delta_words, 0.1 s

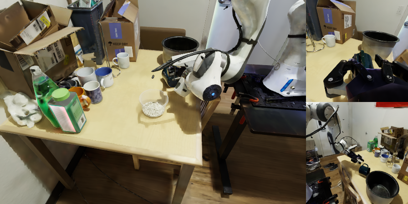R 119 446 757, -24 25 94, 96 -7 27, 56. Camera 590, 0 68 73, 100 0 0

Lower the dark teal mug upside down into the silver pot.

R down 5 ccw 1 open 1
